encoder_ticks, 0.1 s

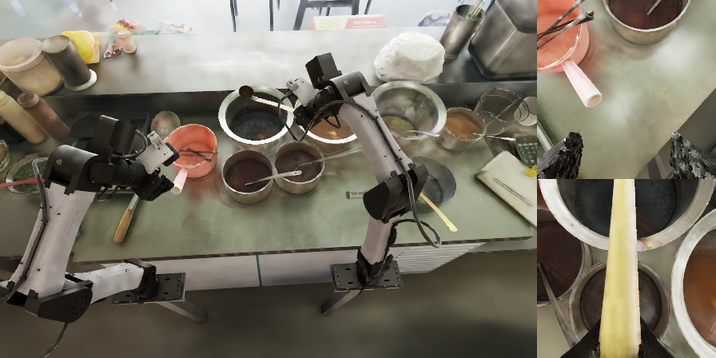R joints 22 105 119 -75 -8 -16, 391 -146 282, 40 31 -86, 64 -77 2, 15. L joints -23 67 91 -87 9 25, 200 222 305, 37 -32 -87, -75 -65 -8, 56. Camera -193 -22 959, 50 -3 -87, -6 -100 0
2294,3242,3407,1197,1961,1863,15,1792,2806,3087,1063,2150,2336,56

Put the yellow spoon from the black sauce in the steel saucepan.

2287,3251,3410,1193,1940,1848,0,1792,2806,3087,1063,2150,2336,56
